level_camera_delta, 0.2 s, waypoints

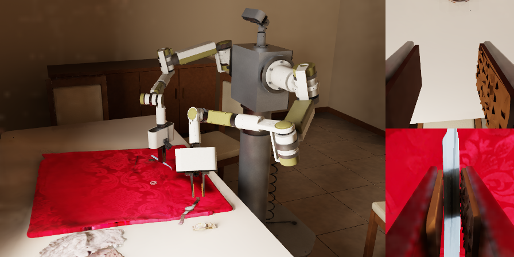R -147 805 1777, -1 100 3, -60 2 -80, 9. L 20 736 1323, 5 86 -50, 100 -1 9, 30. Camera 867, 0 34 94, 100 0 0

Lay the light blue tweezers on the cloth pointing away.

R493502494498515502493 L500500500500500500501
